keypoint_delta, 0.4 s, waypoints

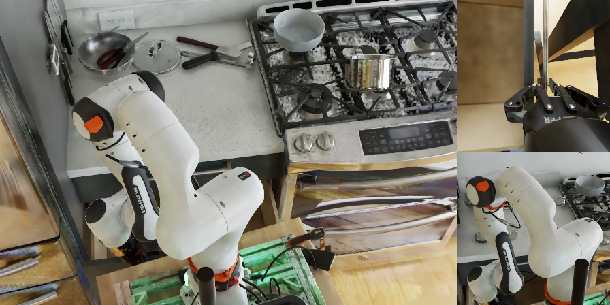R -249 1612 812, 31 95 -3, 15 -8 -99, 27. Camera 1381, 0 78 62, 100 0 0

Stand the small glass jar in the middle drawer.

R499424510502500497497502505
